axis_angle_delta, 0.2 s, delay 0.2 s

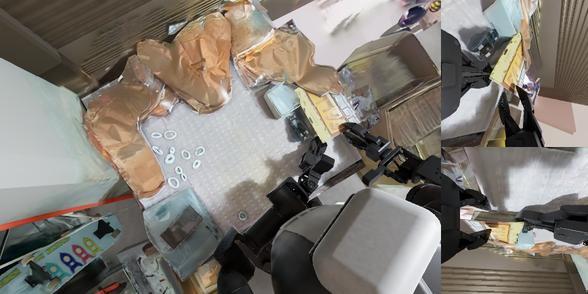R 198 -388 57, 82 12 -56, 55 8 83, 53. L 215 -299 27, 45 -79 -43, -87 -50 1, 0. Camera 303 114 1021, 9 -5 -99, -52 -85 -1

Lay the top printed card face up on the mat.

right position: 0.3 0.0 0.8; rotation: 0.13 -0.99 -0.03 13.8; gripper: 0.0
left position: 0.0 0.0 0.0; rotation: 0.28 -0.78 -0.56 0.6
